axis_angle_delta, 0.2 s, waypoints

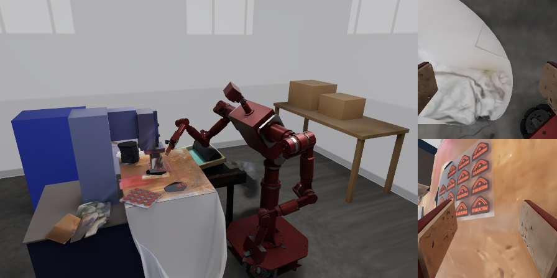R 655 -330 49, 68 49 -55, -6 -71 -70, 44. L 432 395 -396, 34 -1 -94, 0 -100 1, 74. Base. Head -22 55. Camera 1133 1387 788, -39 -85 -34, -91 42 0

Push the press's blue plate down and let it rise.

right position: -0.3 -0.3 2.2; rotation: 0.97 -0.19 -0.15 6.9; gripper: 4.5
left position: 0.0 0.0 0.0
base: 0.0 0.0 0.0
head: 0.1 -0.1
